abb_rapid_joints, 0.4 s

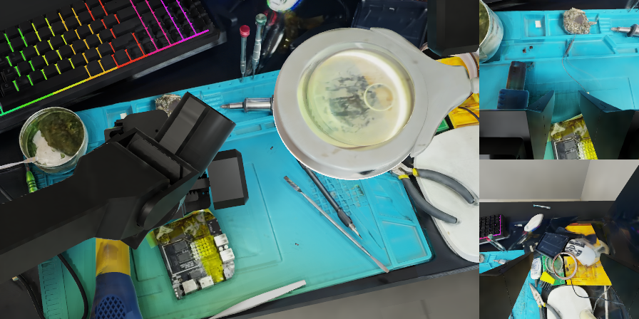R joints -1 68 65 -37 1 1, 351 -318 247, 75 -3 -66, -4 -100 0, 86. L joints -48 107 66 -27 -17 -44, 308 39 36, 46 -7 -88, -4 -100 6, 30. Camera -50 25 792, 44 -9 -89, -20 -98 1
T_ROB_R: MoveAbsJ [-0.7,68.0,64.5,-37.4,0.9,0.8], vmax, fine, tool0;
T_ROB_R: g_MoveTo 86.0;
T_ROB_L: MoveAbsJ [-48.4,106.7,65.6,-26.7,-17.4,-44.0], vmax, fine, tool0;
T_ROB_L: g_MoveTo 29.8;

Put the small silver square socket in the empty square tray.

T_ROB_L: MoveAbsJ [-49.8,112.3,75.1,-36.0,-16.9,-49.5], vmax, fine, tool0;
T_ROB_L: g_MoveTo 23.7;
